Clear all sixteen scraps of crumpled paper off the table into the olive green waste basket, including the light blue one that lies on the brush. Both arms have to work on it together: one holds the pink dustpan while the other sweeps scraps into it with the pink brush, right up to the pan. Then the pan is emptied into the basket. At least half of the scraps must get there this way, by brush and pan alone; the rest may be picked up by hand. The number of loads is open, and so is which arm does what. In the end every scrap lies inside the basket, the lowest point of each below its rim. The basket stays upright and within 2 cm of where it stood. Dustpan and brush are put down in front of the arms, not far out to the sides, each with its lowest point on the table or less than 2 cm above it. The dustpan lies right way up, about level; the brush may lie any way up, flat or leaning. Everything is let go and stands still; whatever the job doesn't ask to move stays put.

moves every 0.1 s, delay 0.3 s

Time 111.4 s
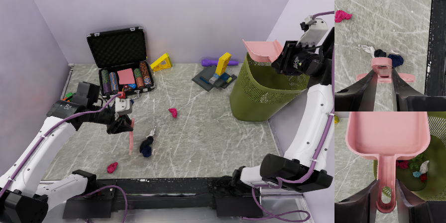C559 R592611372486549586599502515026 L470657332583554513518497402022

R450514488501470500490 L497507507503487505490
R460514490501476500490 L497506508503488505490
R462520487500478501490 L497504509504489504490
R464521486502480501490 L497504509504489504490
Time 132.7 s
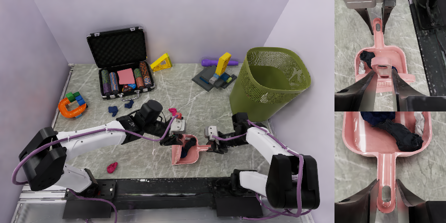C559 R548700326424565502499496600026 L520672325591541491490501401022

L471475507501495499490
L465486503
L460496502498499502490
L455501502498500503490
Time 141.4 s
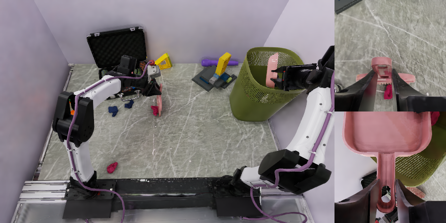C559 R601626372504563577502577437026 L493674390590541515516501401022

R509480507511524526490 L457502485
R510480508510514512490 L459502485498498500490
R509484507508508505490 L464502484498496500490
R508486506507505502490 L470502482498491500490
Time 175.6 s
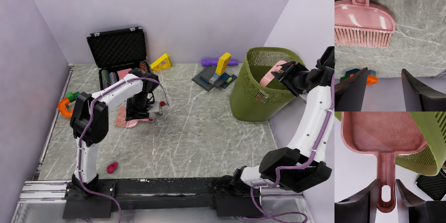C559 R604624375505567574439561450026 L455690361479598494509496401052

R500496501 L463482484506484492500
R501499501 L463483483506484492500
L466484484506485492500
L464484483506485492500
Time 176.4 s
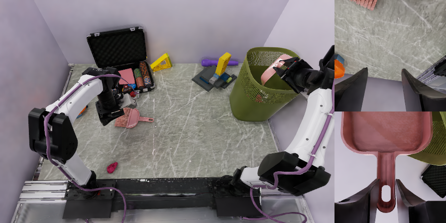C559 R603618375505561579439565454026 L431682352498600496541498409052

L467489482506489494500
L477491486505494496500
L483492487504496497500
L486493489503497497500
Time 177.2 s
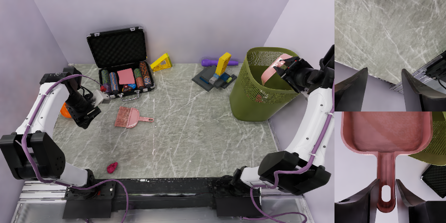C559 R603618375505560580439565454026 L413676345510599507563499422052

L492496489502499499500
L492496489502499499500
L492495489502498499500
L494495491
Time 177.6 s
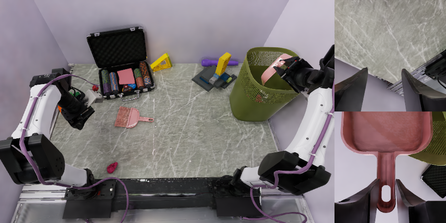C559 R603618375505560579439565454026 L408674343512599509567499426052

L497497492
L499498494
L500498494
L500498494
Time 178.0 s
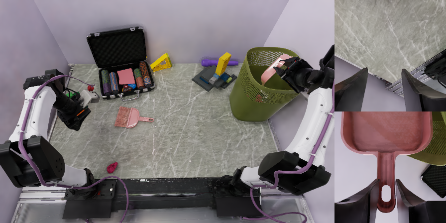C559 R603618375505561579439565454026 L406674342513599511569499427052

L499498494
L499498494
L499498496
L500500497
hold
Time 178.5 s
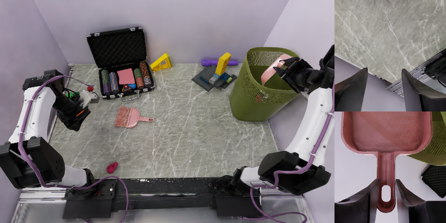C559 R603618375505561579439565454026 L406673341513598512568500427052

hold
hold
hold
hold
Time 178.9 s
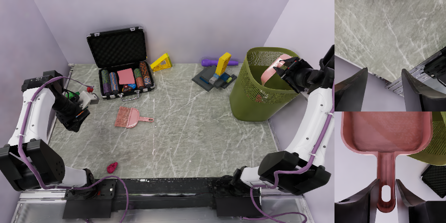C559 R603618375505561579439565454026 L406673340513599511568499427052

R500500500499486481490
R500500500497472463490
R500500500496460447490
R500502499495453439490
R498506497493450436490
R498507495492449434490
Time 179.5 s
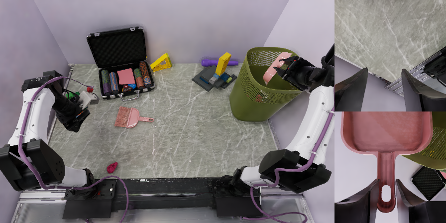C559 R603617376505560580458573447026 L406673340513599511568499427052

R497507496492448433490
R495508496492447432490
R496507496492447432490
R499507496492447431490
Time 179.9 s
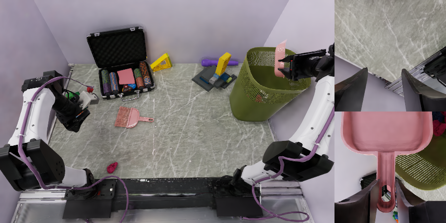C559 R604616376505561579529575441026 L406673340513599511568499427052

R486502493495455448490
R473498489497462466490
R468495488499472481490
R460490486500475489490
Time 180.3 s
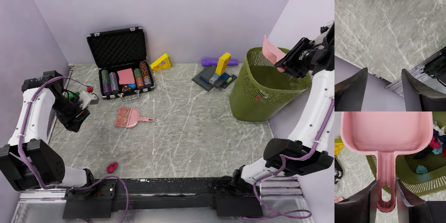C559 R602617375504562578588534468026 L406673340513599511568499427052

R453487485502475494490
R453485485502477497490
R450485485503477498490
R448486485502477498490
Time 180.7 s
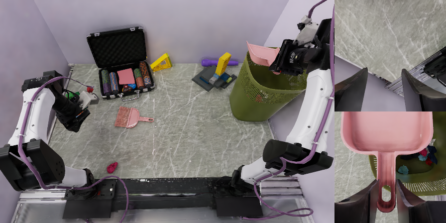C559 R595618373497565576599512494026 L406673340513599511568500427052

R452489487502479499490
R450494486502478499490
R451501486501479499490
R452504486501480499490
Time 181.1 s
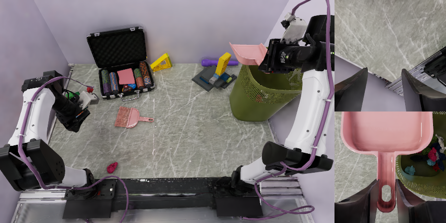C559 R582614371484565574599508515026 L406673340513599511568500427052

R452514485501481500490
R456522485501484500490
R460525488502486500490
R463525491504488500490
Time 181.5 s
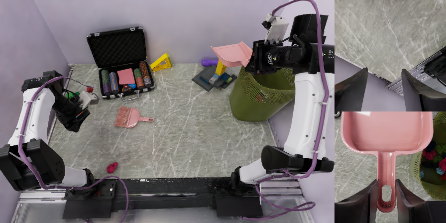C559 R568614367471565570594505535026 L406673340513599511568500427052

R469526495506491499490
R474528497506494499490
R476531496506496499490
R479532497506498500490
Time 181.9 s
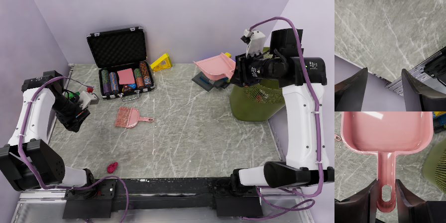C559 R557625361462567563588505547026 L406673340513599511568500427052

R481531497506499501490
R483533496505500501490
R483534496506501502490
R484534496505502502490
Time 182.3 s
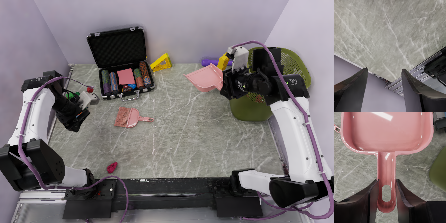C559 R551636357461568562585502552026 L406673340513599511568500427052

R485536495505502502490
R486536496505503502490
R487535496505503502490
R487537495505503502490
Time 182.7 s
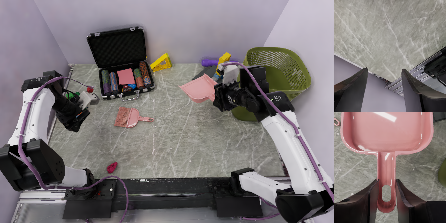C559 R547648353461568562584500554026 L406673340513599511568500427052

R486537495505504502490
R486536496505504502490
R486537495504504502490
R487538495505504503490
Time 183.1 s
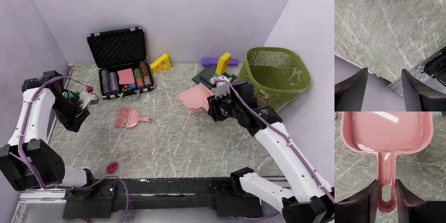C559 R545659350462568562584498553026 L406673340513599511568500427052

R488537495505504503490
R488538494505504503490
R487537495505504503490
R487535496505504503490
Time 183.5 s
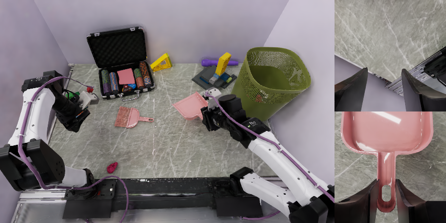C559 R541674346463568563585497553026 L406673340513599511568500427052

R489536497505505503490
R491533499505505503490
R493529501504505504490
R495526502504504504490
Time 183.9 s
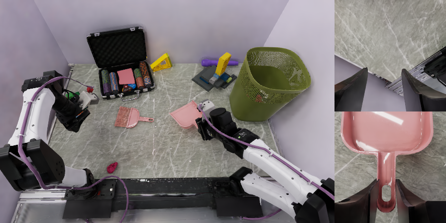C559 R538686342464568564584495553026 L406673340513599511568500427052

R496520504504504504490
R496518504504503504490
R496516502503502503490
R497514501503502503490
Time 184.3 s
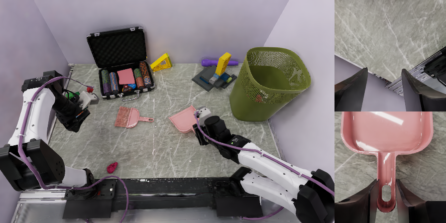C559 R537694342466568565586494551026 L406673340513599511568500427052

R498511500502501503490
R498511499502501503490
R499512499502501503490
R499514498
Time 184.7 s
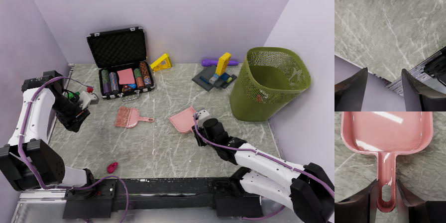C559 R537698342466567566586494551026 L406673340513599511568500427052

R500514497
R499510498
R499506498
R499505498
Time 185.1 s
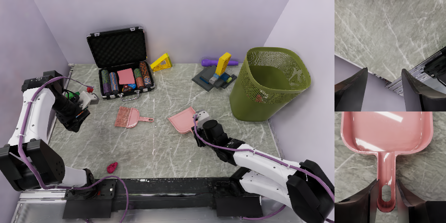C559 R537701343465566567586494550026 L406673340513599511568500427052

R500505497
R501506496
R501506496
R500503498
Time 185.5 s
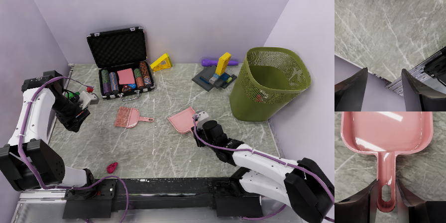C559 R536701343465565568586495550026 L406673340513599511568500427052

R500502498
R500501498
R501501498
hold
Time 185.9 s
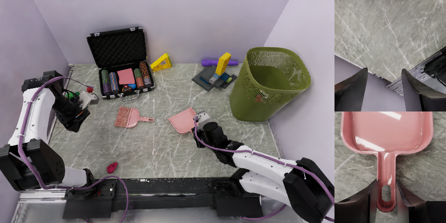C559 R536702343464564568587496550026 L406673340513599511568500427052

R502501499
hold
hold
hold
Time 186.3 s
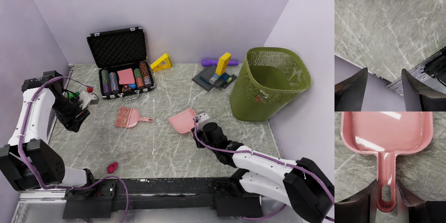C559 R536702342464564568587496550026 L406673340513599511568500427052

hold
R501501500499500499530
R501501500499500499530
R501501500499500499528
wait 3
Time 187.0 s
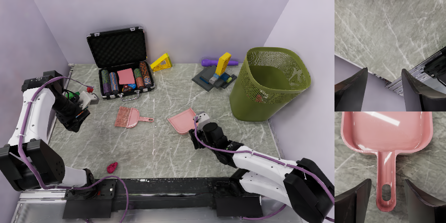C559 R536702342464564568587496550053 L406673340513599511568500427052

hold
R499499502
R499498502
R500484499
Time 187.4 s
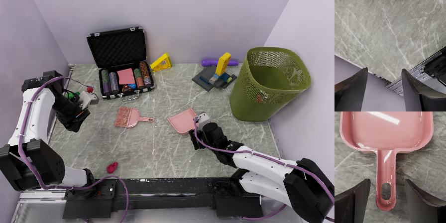C559 R537703342465565567587496550055 L406673340513599511568500427052

R501470496
R500451495
R500440495
R487458488499493499515
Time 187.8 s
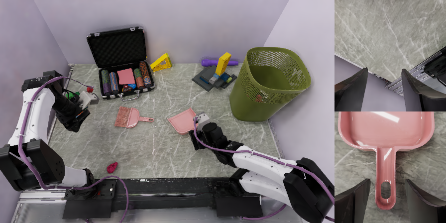C559 R537702341465566567587495550055 L406673340513599511568500427052

R475480480496487497515
R473501477495485496511
R468508478495483496500
R462504481498482499500
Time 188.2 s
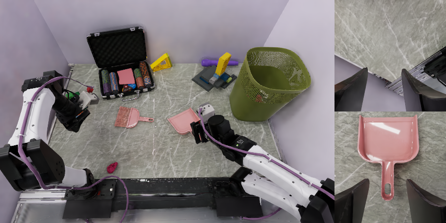C559 R533682341459559569585496553069 L406673340513599511568500427052

R460498484500482502500
R454494485502480504500
R450490487503479506500
R451488489503480507500
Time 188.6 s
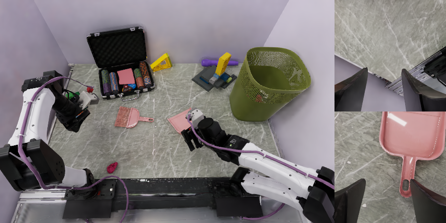C559 R527688335455567559576495564069 L406673340513599511568500427052

R448488488503479507500
R447488487503478508500
R450488487503479507500
R448489485503478507500
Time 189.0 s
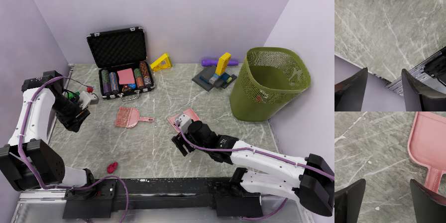C559 R516690331446568549564496576069 L406673340513599511568500427052

R446488484503477508500
R449487485503478508500
R448488484503477508500
R447488482502476508500
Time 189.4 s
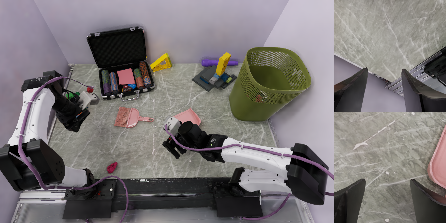C559 R504691327437568538549497587069 L406673340513599511568500427052

R450488483502478508500
R448489480502477508500
R448490479502476507500
R451489480502478507500
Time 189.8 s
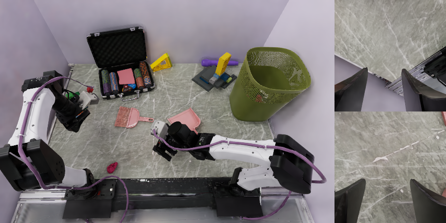C559 R494691324431567527534498594069 L406673340513599511568500427052

R449489479501476507500
R450490477501476507500
R454490478500477507500
R453492476500476506500
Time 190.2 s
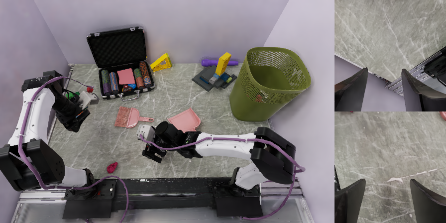C559 R480692320426566512515498599069 L406673340513599511568500427052

R453493474500475506500
R457493476500477506500
R458496473499476504500
R462498472499476503500
